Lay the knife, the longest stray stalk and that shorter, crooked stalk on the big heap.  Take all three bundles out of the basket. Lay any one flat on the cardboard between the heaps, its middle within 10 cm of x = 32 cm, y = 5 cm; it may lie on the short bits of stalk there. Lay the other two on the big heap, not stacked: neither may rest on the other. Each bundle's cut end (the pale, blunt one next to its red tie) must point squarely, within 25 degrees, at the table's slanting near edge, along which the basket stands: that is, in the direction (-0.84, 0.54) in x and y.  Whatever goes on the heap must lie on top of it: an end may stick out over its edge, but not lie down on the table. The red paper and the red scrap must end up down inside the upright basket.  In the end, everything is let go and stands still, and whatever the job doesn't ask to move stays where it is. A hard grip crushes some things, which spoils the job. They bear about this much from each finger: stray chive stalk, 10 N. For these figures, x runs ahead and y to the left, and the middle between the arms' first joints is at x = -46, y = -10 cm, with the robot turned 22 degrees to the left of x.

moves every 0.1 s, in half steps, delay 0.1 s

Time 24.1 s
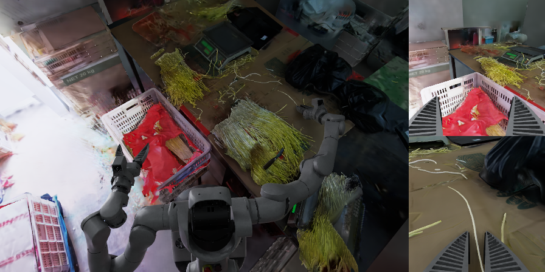C563 R653794454484564575598500520025e611732326 L415726355496537593600499504119e407742218

R500504498
R498504498
R498504498
R500504498
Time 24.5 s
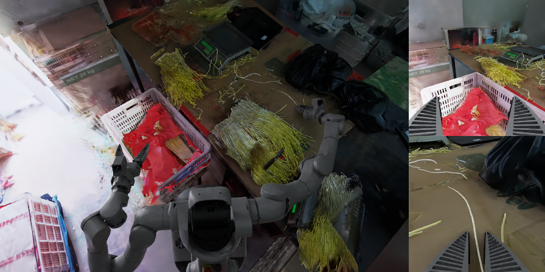C563 R653794454485564575598500520025e611732326 L415726355496537593600499504119e407742218

hold
R498504498
R498504498
R500504498
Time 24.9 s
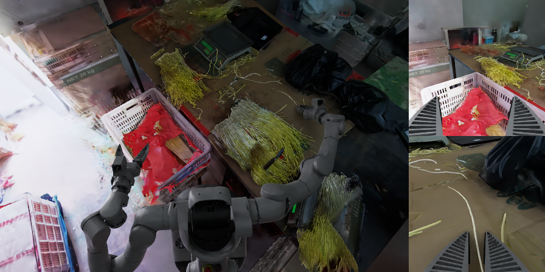C563 R653794454485564575598500520025e611732326 L415726355496537593600499504119e407742218

hold
hold
hold
hold
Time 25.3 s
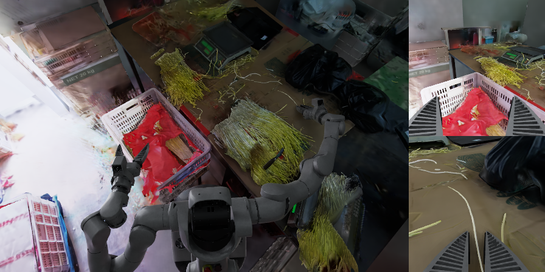C563 R653794454484564575598500520025e610732326 L415726355496537593600499504119e407742218

R498504500
R498504500
R498504498
R498506498
R500506498
R500504498
R500504498
R498504498
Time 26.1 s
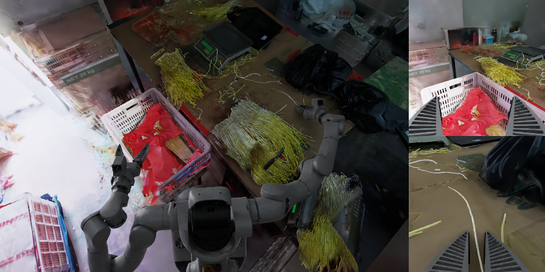C563 R653794454484564575598500520025e610732326 L415726355496537593600499504119e407742218

R498504498
R500506498
R500506498
R500504498
R498504498
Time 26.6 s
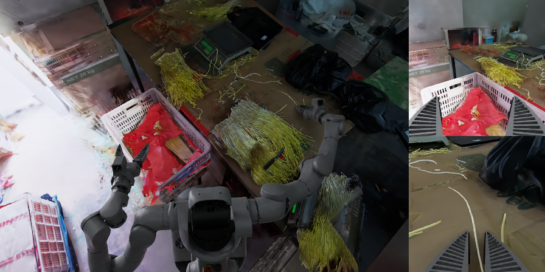C563 R653794454484564575598500520025e610732326 L415726355496537593600499504119e407742218

R498504498
R500506498
R500506498
R500504498
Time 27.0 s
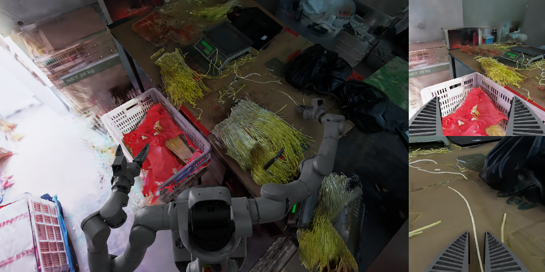C563 R653794454484564575598500520025e610732326 L415726355496537593600499504119e407742218

R500504498
R498502498
R498500498
R500500498500500500481
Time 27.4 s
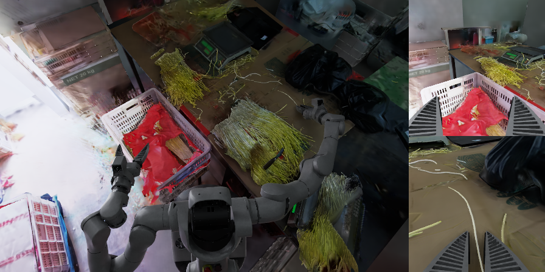C563 R653794454484564575598500520025e610732326 L415726355496537593600499504119e407742218

R500502498500500500481
R500502498500500500494
hold
hold
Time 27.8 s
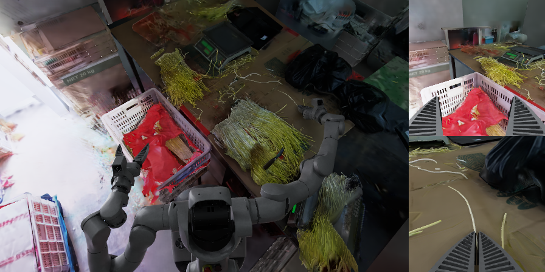C563 R653794454485564575598499521003e611732326 L415726355496537593600499504119e407742218

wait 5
R500484498
R500470498
R504454496
R506450492
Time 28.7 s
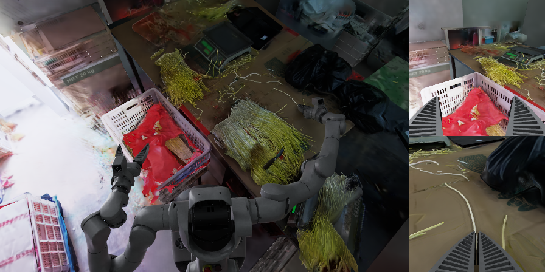C563 R652791453484564575598500521003e613731324 L415726355496537593600499504119e407742218

R507446486
R507446484
R509468488
R506488496
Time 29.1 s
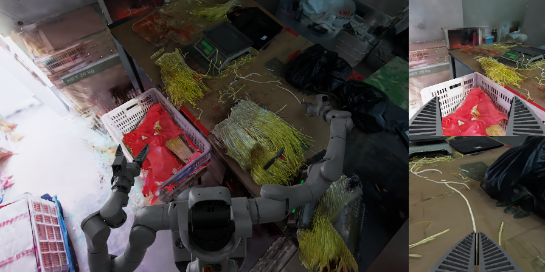C563 R653782451484564575598500521003e617728320 L415726355496537593600499504119e407742218

R502496500
R502496502
R502494502
R502494502
R502494502
hold
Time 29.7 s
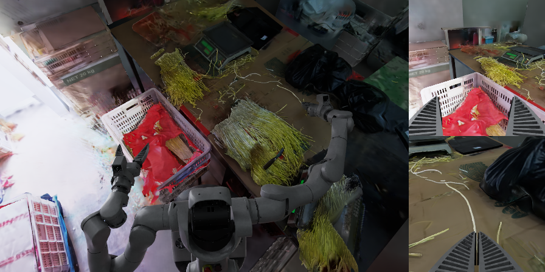C563 R653781450485564575598500521003e617727319 L415726355496537593600499504119e407742218

hold
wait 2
R498500502e500500500
R490498503e500498502
R475496509500496502500e500496504
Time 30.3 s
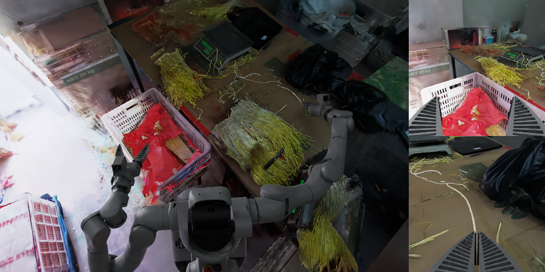C563 R653780451485564575598499520003e617727319 L415726355496537593600499504119e407742218

R461496510498492502500e500492508
R455486515498490502500e499488512
R445480521500488502500e499484512
R437478520500488502500e499484512
